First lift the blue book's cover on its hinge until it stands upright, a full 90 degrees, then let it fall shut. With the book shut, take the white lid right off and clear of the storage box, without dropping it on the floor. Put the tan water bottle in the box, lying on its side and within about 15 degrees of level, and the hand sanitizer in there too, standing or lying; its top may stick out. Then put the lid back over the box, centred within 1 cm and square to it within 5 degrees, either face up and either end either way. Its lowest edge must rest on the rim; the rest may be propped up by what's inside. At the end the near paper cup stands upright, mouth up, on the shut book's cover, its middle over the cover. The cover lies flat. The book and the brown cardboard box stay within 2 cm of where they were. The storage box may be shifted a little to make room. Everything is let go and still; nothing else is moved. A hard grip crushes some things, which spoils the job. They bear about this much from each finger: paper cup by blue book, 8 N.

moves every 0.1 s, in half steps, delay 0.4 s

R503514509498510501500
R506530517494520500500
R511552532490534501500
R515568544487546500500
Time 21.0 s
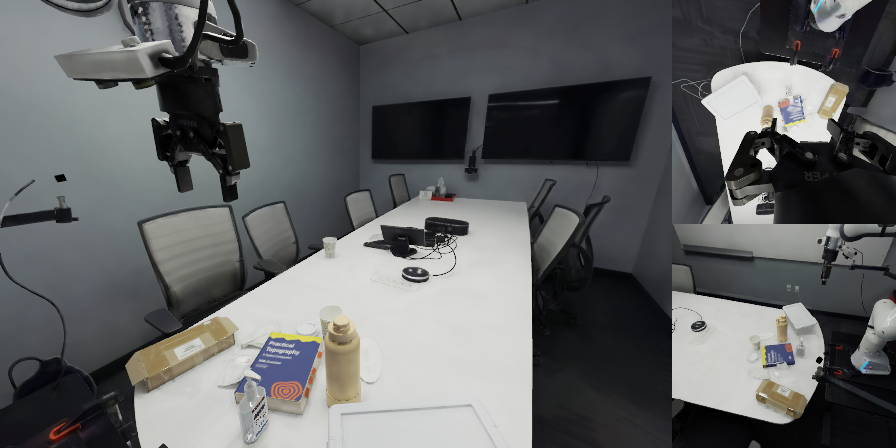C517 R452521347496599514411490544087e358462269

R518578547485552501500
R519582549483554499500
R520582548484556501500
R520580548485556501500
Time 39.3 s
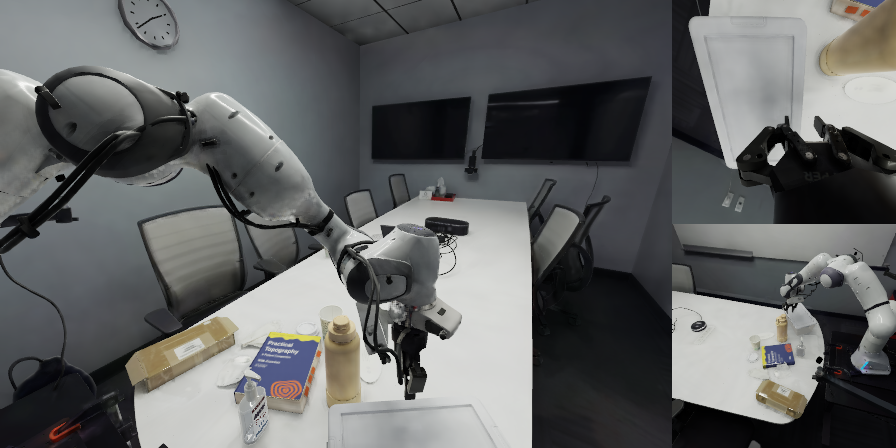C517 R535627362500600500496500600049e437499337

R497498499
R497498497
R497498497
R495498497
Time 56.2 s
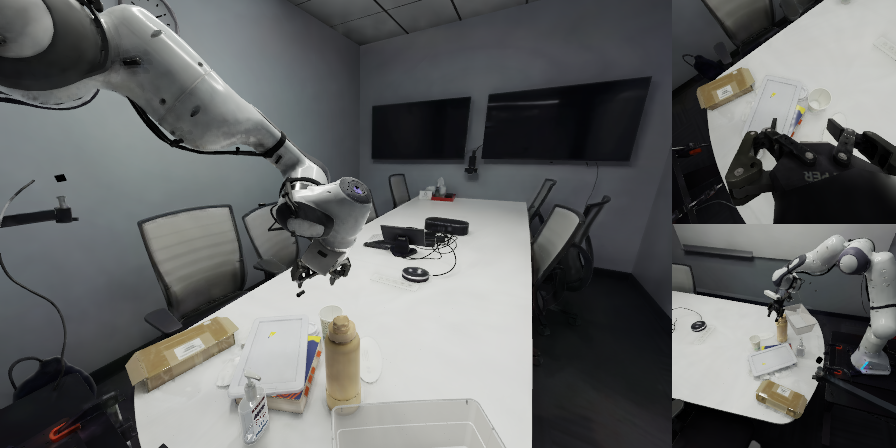C517 R484593415470581550592512536087e417475334

R560514465525490506500
R563518462525490506500
R565520461527490506500
R572518450530488509500
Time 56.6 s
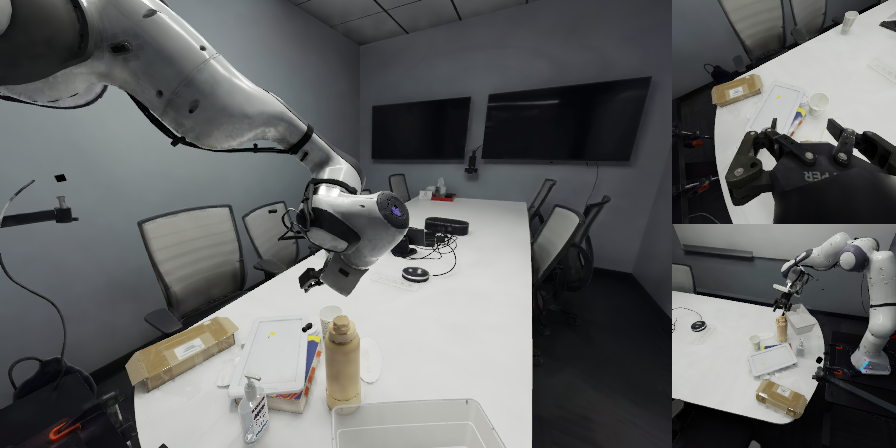C517 R489589403461570560589511545087e422476327

R563518462525492504500
R567528456525492506500
R566534459525490506500
R567536460528490507500
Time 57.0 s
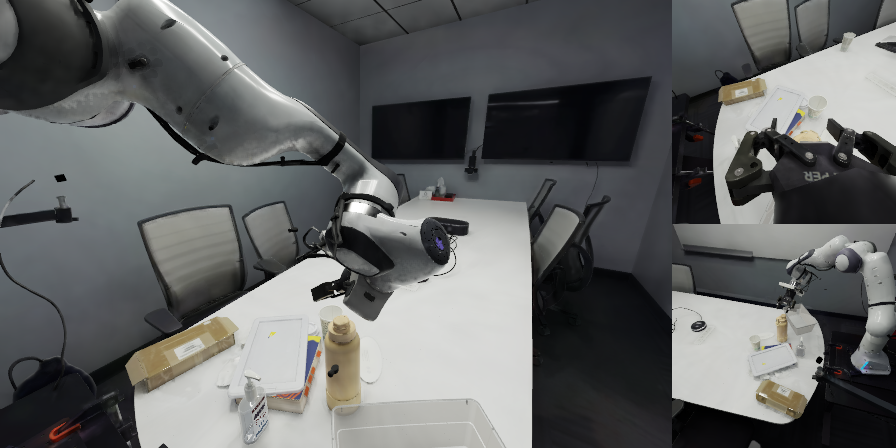C517 R496589395454560565585509552087e430482324

R564538464525492506500
R559538467523492505500
R553534476520494504500
R547530482516494503500
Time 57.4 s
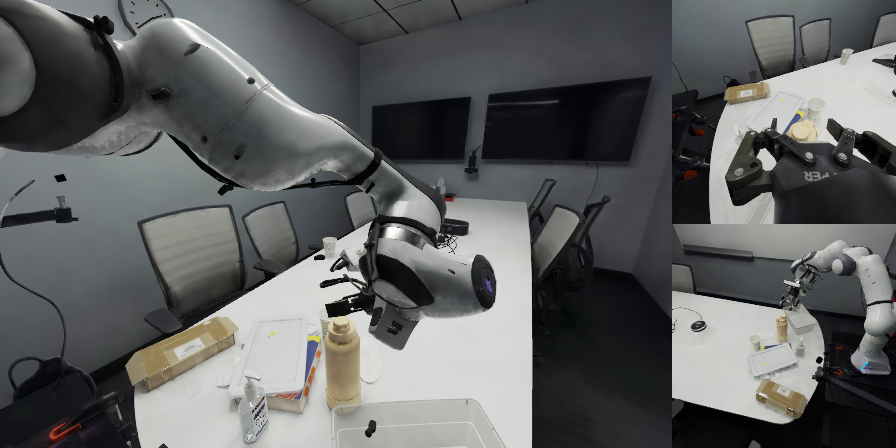C517 R502590386448550569582507557087e439491319

R542526488513496502500
R537524490513498500500
R535522490511498501500
R532522489511498501500
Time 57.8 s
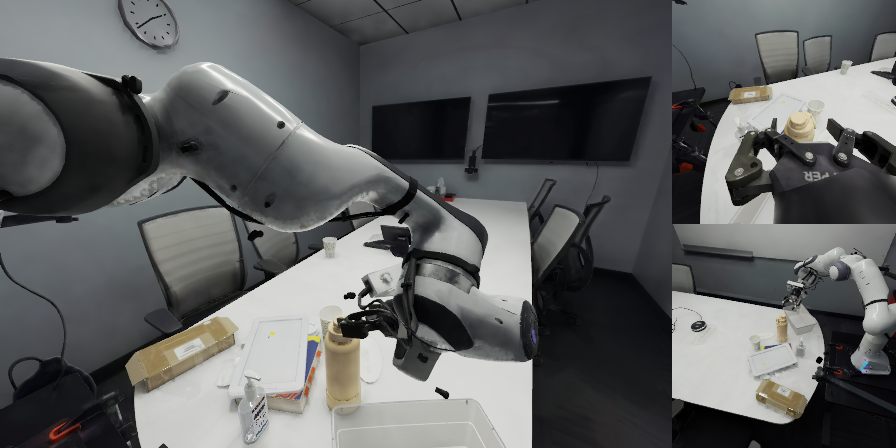C517 R507593380443541571579504561087e446502315

R532522487511498501500
R530522488509500501500
R527520491508500499500
R522518497
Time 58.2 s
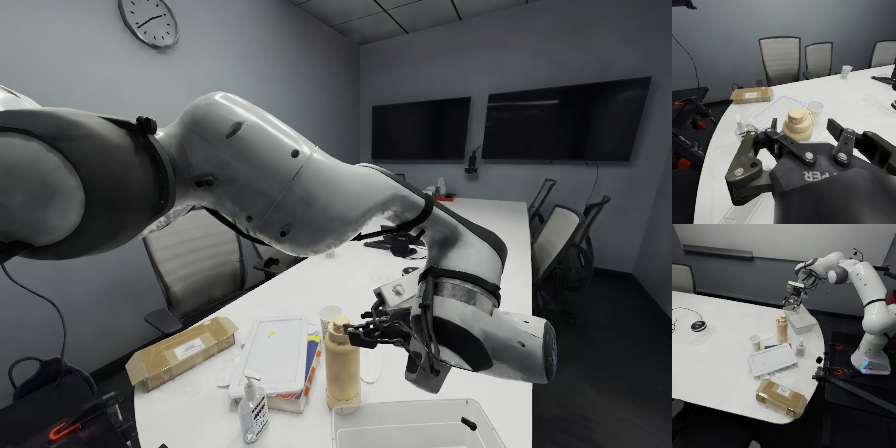C517 R510595378441537572578503563087e449509314

R519514500
R517514501
R517512501
R515512499
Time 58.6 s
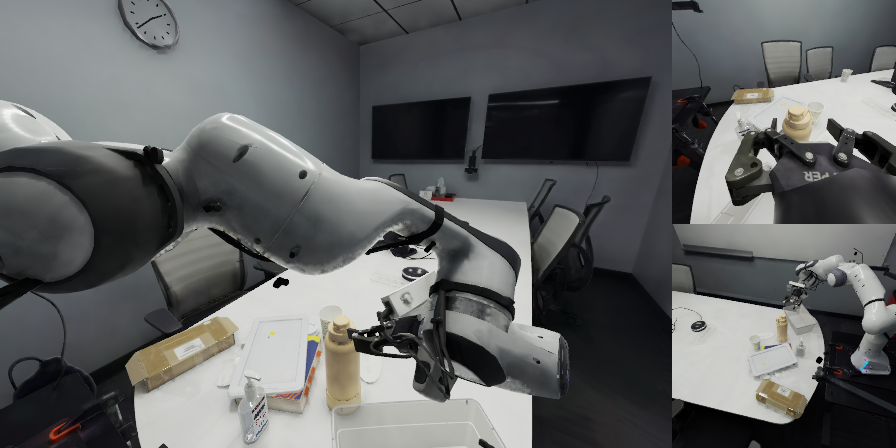C517 R512596376440535572577502564087e451514312

R510510499
R506506500
hold
hold
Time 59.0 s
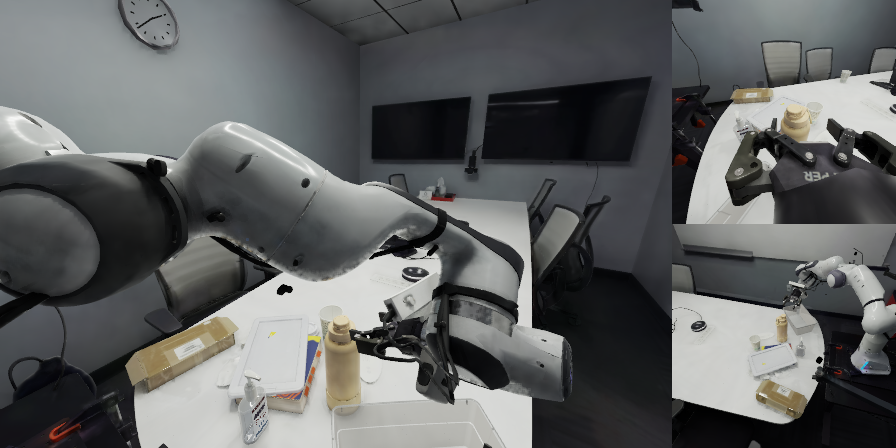C517 R513597377440534572577501564087e452516312

R499496503
R498496501
hold
hold
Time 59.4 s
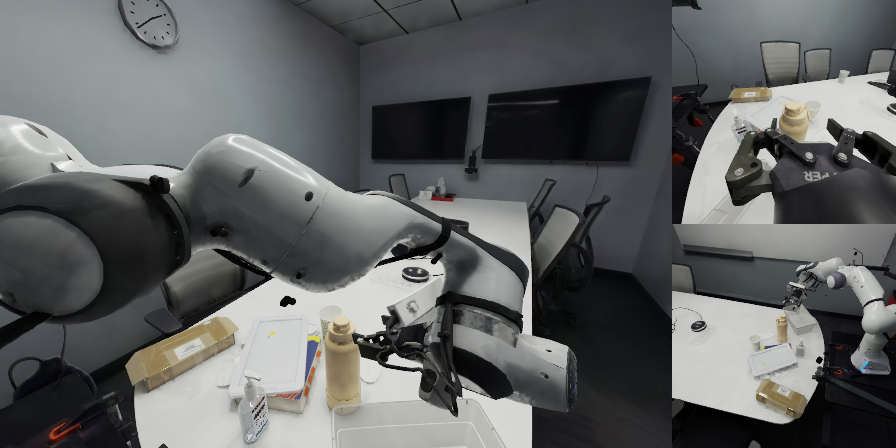C517 R514598376440533573577500563087e452518311

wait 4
R486510513
R474522528
R458536546
R448548560
R452546556
R449544555
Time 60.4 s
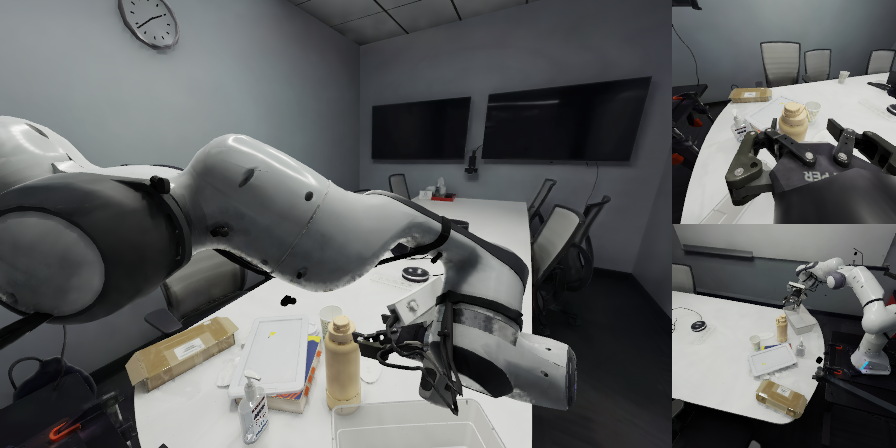C517 R514598377440533573577500564087e452519312

R453536550497504497500
R460528539497504497500
R465524533496504495500
R470518529498504494500
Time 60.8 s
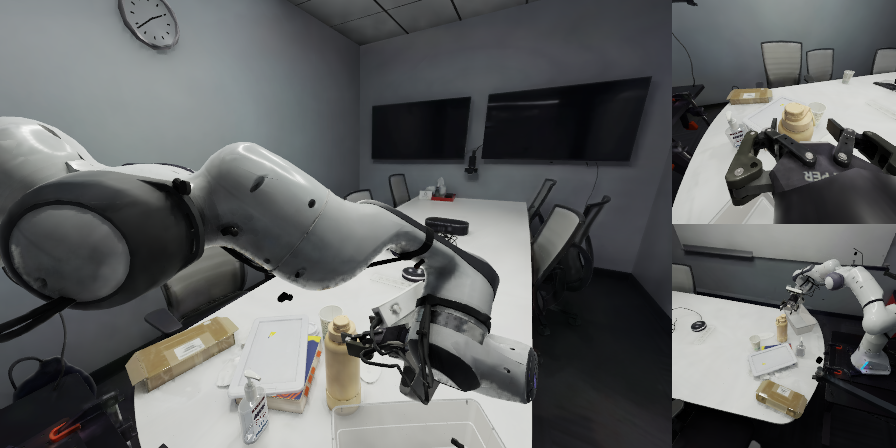C517 R507605385439532572576501565087e451518316

R473516526498504494500
R475514521499504496500
R482510515499504496500
R485508511499504496500
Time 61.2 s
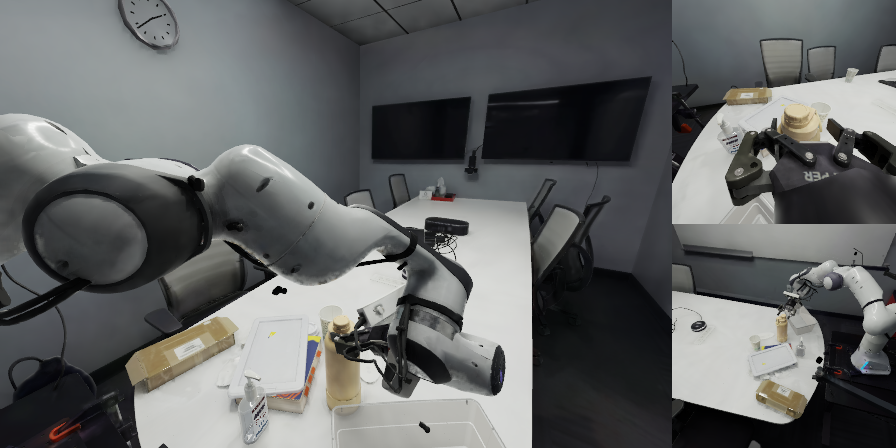C517 R502610392439532572576502564087e451517319

R485508511498504494500
R486508513498502494500
R484508514498502494500
R482510517
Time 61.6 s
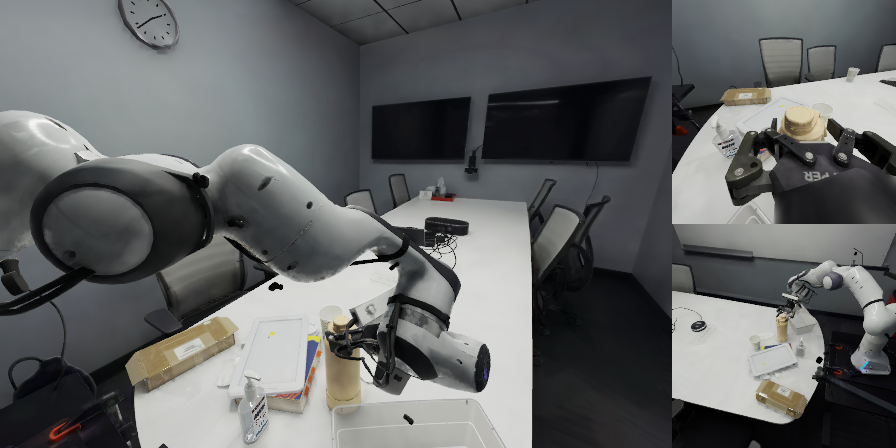C517 R499612395439532572577502564087e450516321

R487508511498502494500
R490506508
R492502503499504496500
R494502502499504496500
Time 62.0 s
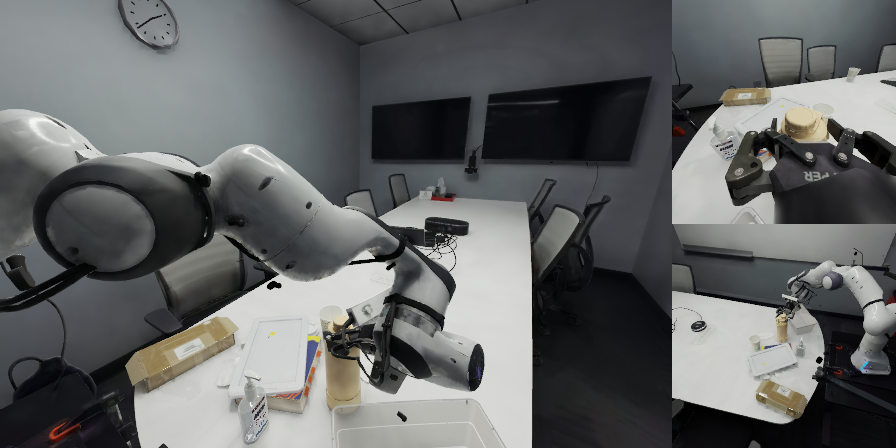C517 R498612397439532572577501564087e450516321

R496502501498504494500
R496500499
R496498501
R496498501
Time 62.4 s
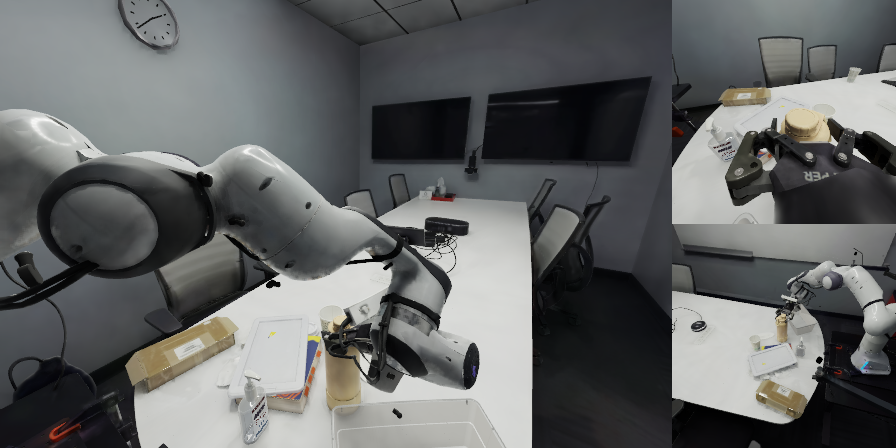C517 R497613398439532573577501564087e449515322

hold
hold
hold
hold
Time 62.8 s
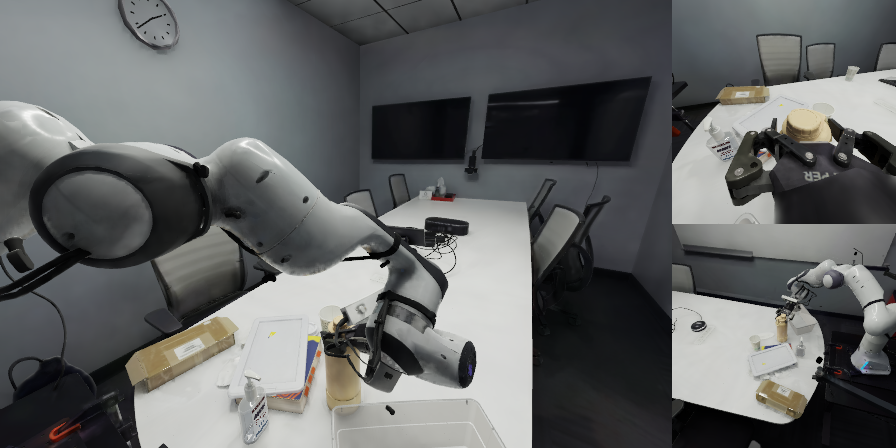C517 R496613398441534573578500563087e449513322

hold
hold
R502502499501500502460
R502502499501500502460
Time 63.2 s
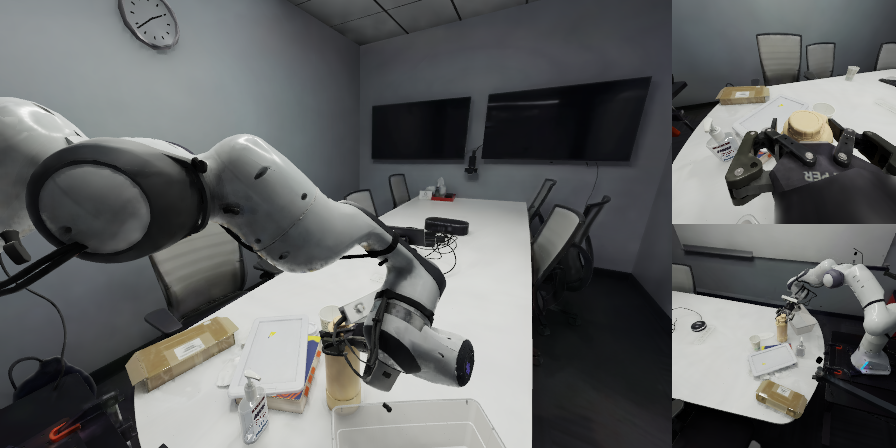C517 R496613398441534573578500563087e448512322

R502502499501500502460
R502502499501498502460
R502502499500498500460
R502502499500498500460
R502502499500498500460
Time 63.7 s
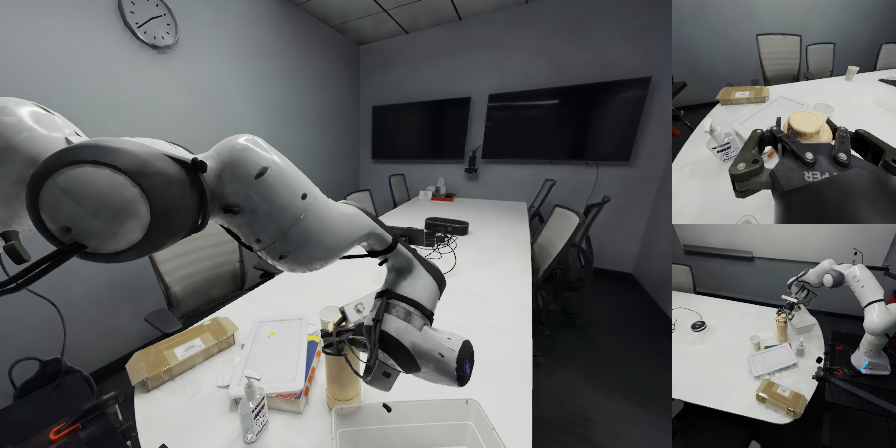C517 R496613398441534573578500563072e448512322

hold
hold
hold
hold
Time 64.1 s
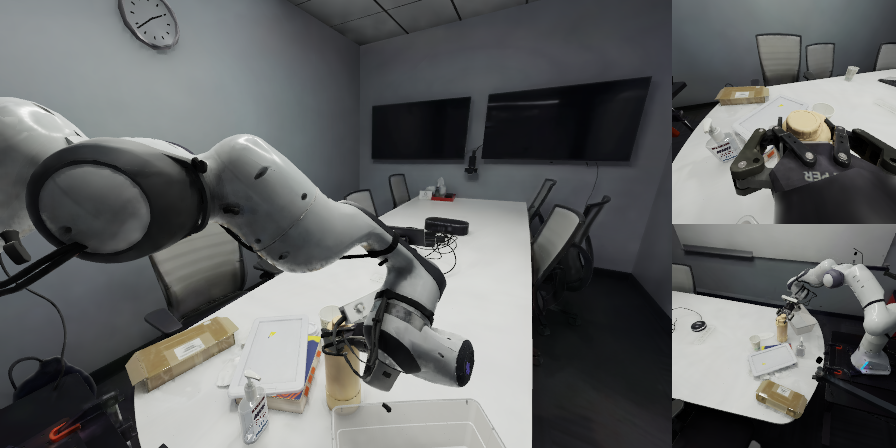C517 R496613398441534573578500563070e448512322

R501480497
R501456497
R501420496495496497490
R501384491492494494490
R499360479483486487490
R497350467474478479490
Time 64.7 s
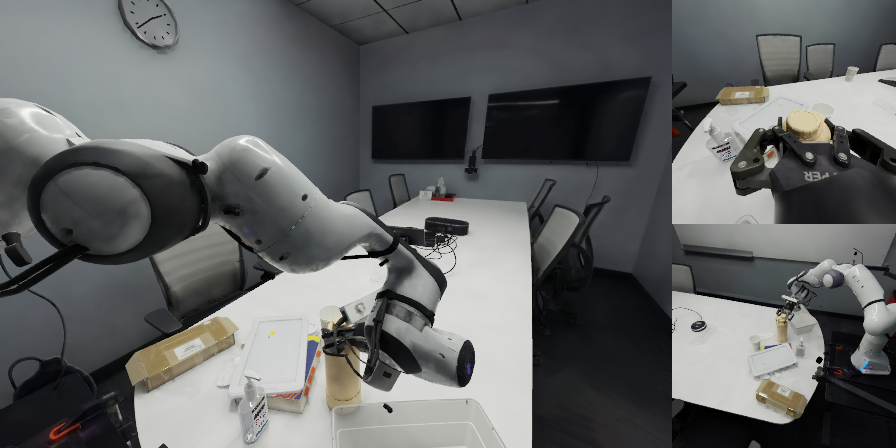C517 R496613398441534573578500563070e448512322

R493352460466474474490
R490356457463472470490
R491374448464472470490
R494390439466474469490
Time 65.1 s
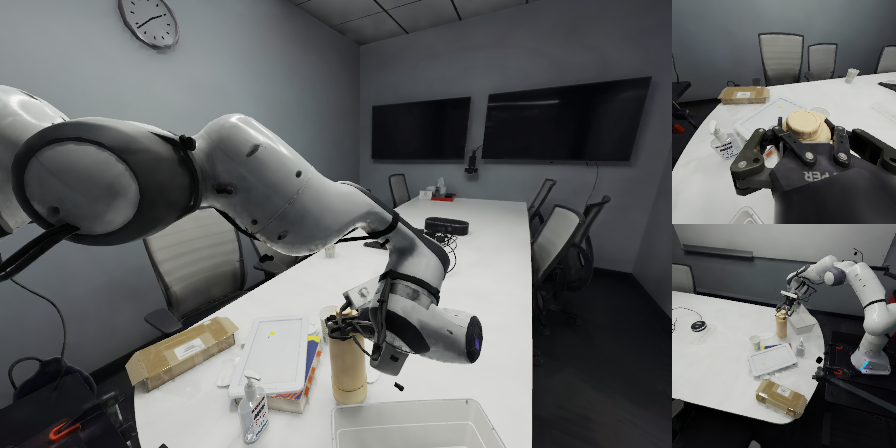C517 R499603397440539570575497566070e446507322

R501418422468474467490
R507438407469474466490
R510456397473474465490
R511468395477474463490
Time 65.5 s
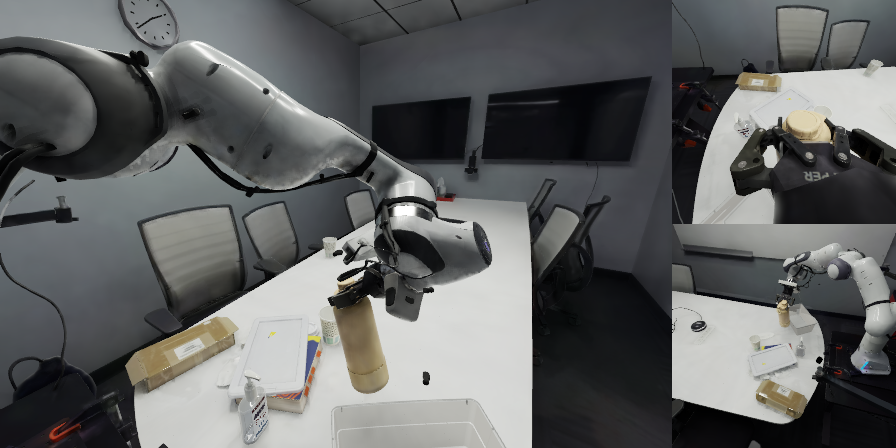C517 R500586392439559553564497577070e439494324

R505476416484480472490
R503478417485480469490
R502480413487478467490
R498478425488480470490
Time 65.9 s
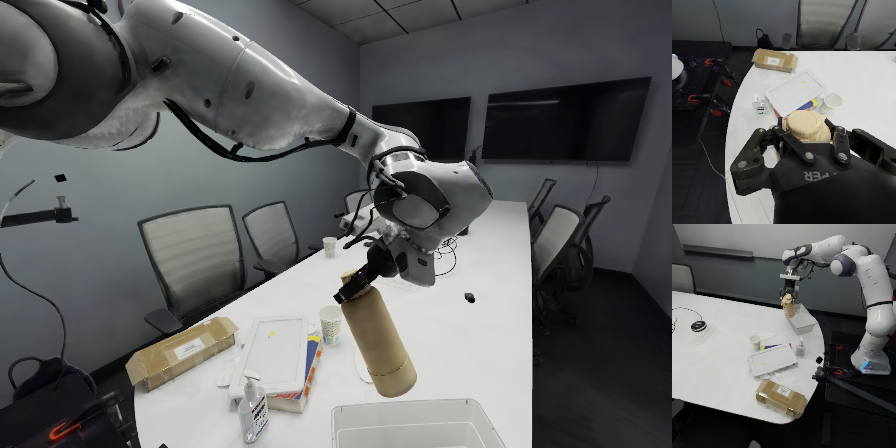C517 R503580380444576534552500585070e434487325

R500476420489478468490
R500478413490476463490
R495478428492480469490
R491492431493478467490
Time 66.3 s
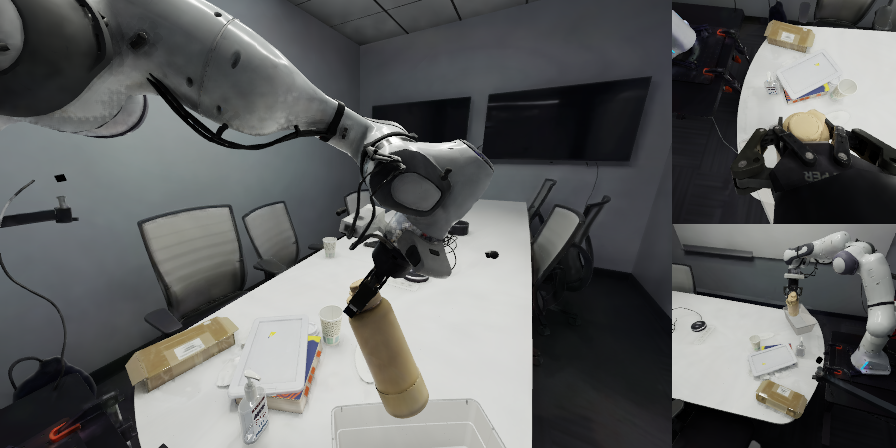C517 R508581368453585522543501590069e431482324

R490506434494474462490
R488534441493472456490
R483552449495470453490
R475534464497476465490
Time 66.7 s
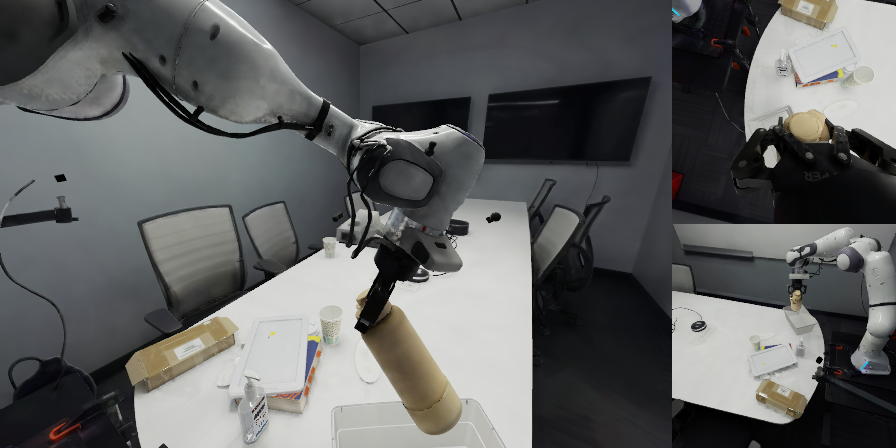C517 R511581357464592512535501594069e426477323

R471538472499476466490
R478540474500474462490
R482528477499476466490
R479536475499476465490
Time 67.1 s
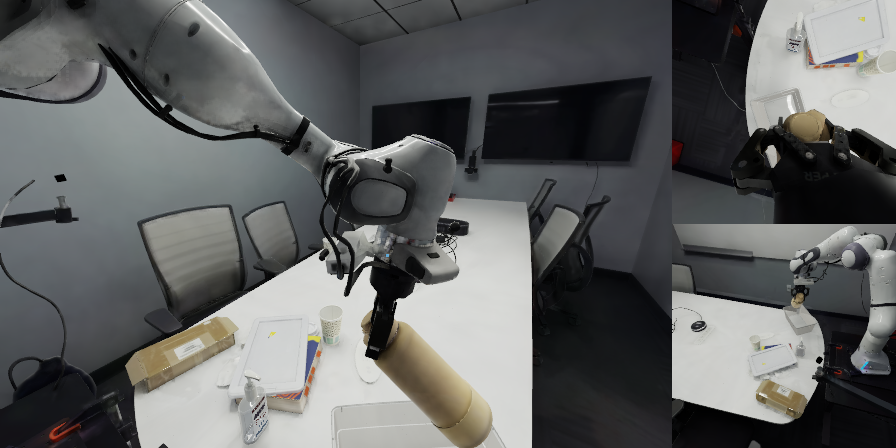C517 R514590350481598505524500597069e421473322

R483542476497474461490
R484530478499476466490
R483532480499476466490
R488530483500476468490
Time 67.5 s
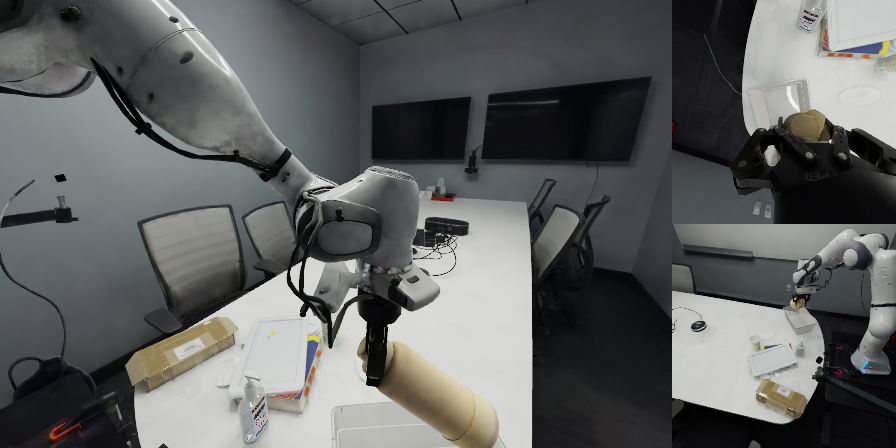C517 R514601347496600502514498599069e419471323

R495528485498478469490
R494524489499480473490
R496516493501482477490
R497508497501484478490
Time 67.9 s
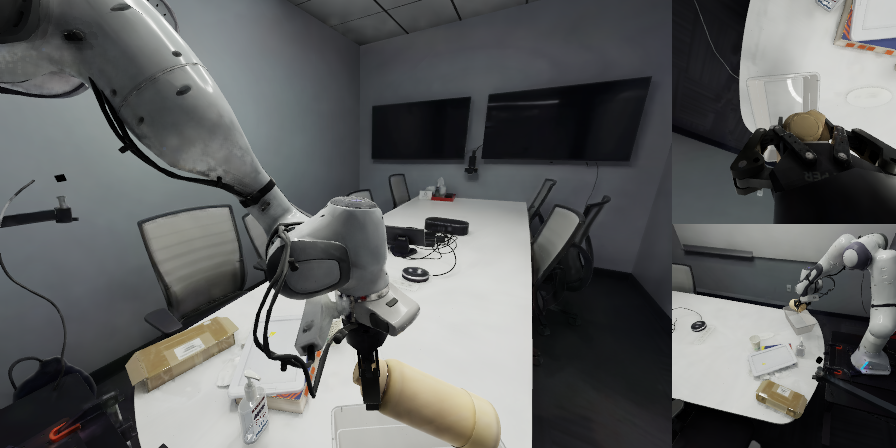C517 R514610345511599501504498600069e419472324

R499500496502486480490
R501494496501488483490
R501492496501490485490
R501490496501490485490
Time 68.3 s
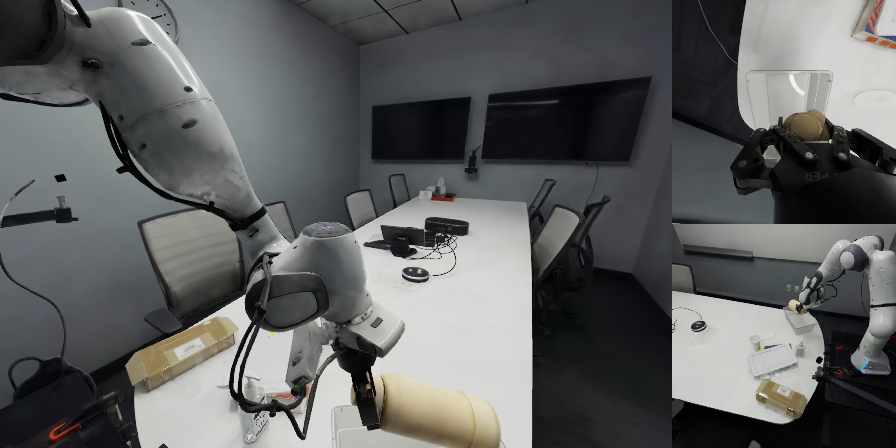C517 R513618343521598501497500600069e421474325

R499492496503488484490
R499488496501490485490
R497482497502490487490
R497476499502492489490
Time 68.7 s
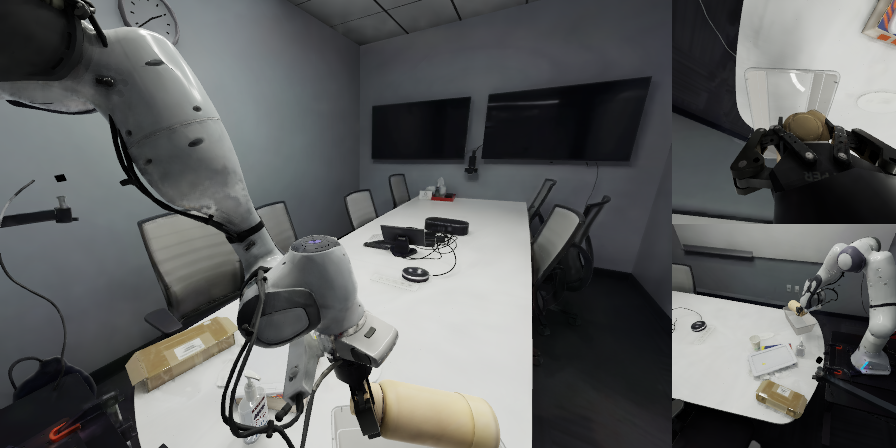C517 R514621342525597501494501600069e423476326

R498472501503492490490
R498470501501494491490
R498470501501494491490
R496472499502494493490
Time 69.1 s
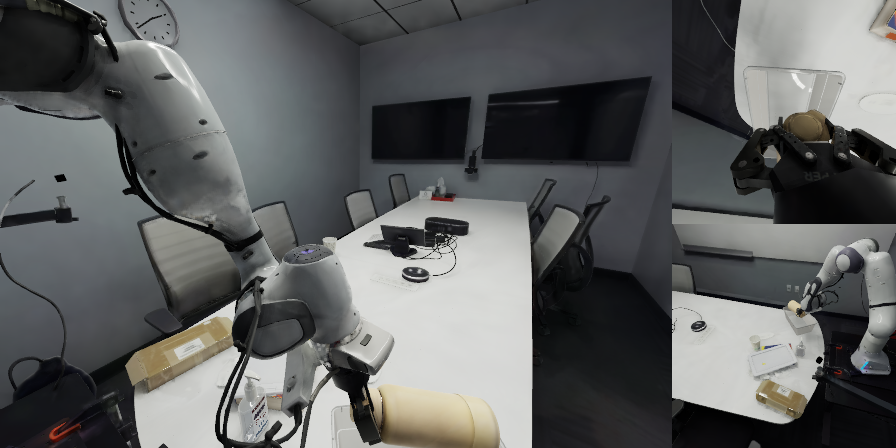C517 R514624342528596501492501600069e425478327

R491474499
R491480499
R493486498
R496492501
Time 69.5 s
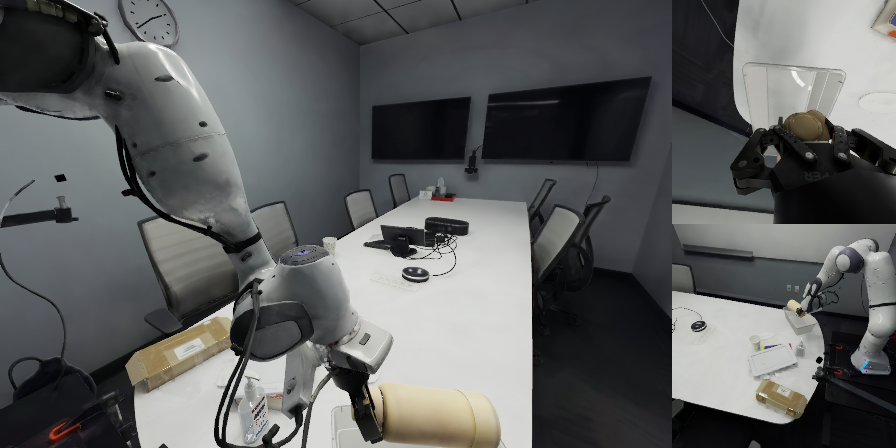C517 R514623342531595502490501599069e425477326

hold
R501504502
R503506501
R504506499
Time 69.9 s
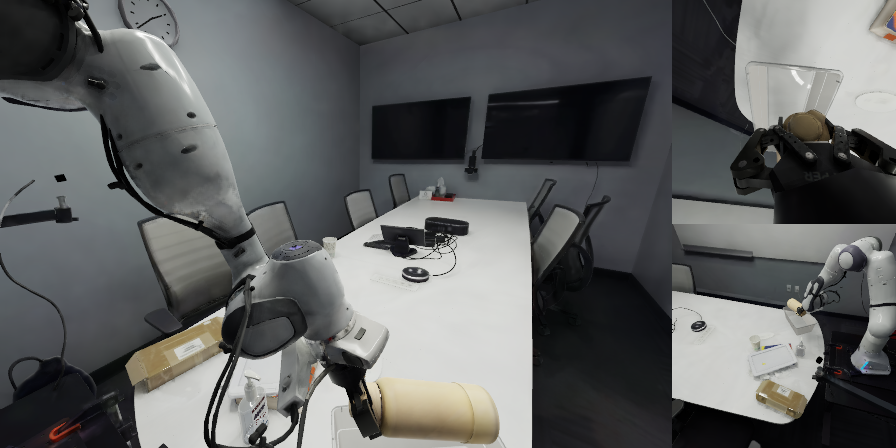C517 R513620342533594503488501599069e423475325

R504506499
R504506499
R504506501
R503506501
